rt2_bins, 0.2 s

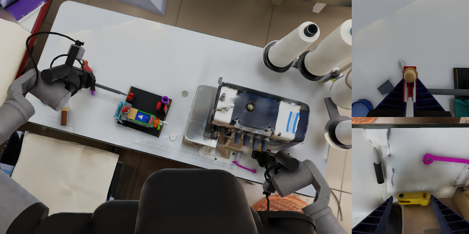R 212 -336 17, 22 2 -98, 23 97 7, 73. L 503 313 108, 51 -18 -84, -32 -95 1, 12. Camera 145 -1 1159, 18 0 -98, 0 -100 0

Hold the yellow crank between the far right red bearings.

0 128 129 128 129 127 127 175 128 128 128 128 128 128 255
